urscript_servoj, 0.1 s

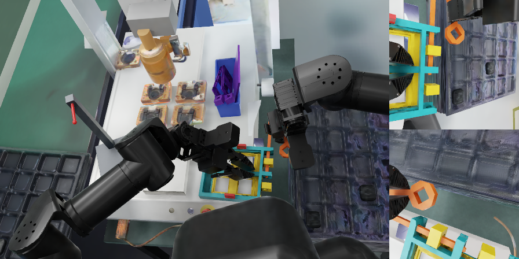R joints -76 -54 85 -105 30 -30 78, 431 -202 42, 17 -6 -98, 12 99 -4, 8. L joints -65 30 -79 -101 23 33 -58, 372 -80 38, -25 -60 -76, -92 39 0, 11. Camera -1 -9 967, 50 3 -86, -25 -95 -18
servoj([-1.3217, -0.9385, 1.4857, -1.8387, 0.5289, -0.5192, 1.3623]) # right
rq_move(232) # right
servoj([-1.1304, 0.5262, -1.3722, -1.7599, 0.4050, 0.5838, -1.0093]) # left
rq_move(225) # left

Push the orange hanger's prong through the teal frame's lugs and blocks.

servoj([-1.3104, -0.9362, 1.4863, -1.8651, 0.5074, -0.5282, 1.3490]) # right
rq_move(255) # right
servoj([-1.1331, 0.5285, -1.3687, -1.7434, 0.3956, 0.5835, -0.9960]) # left
rq_move(255) # left
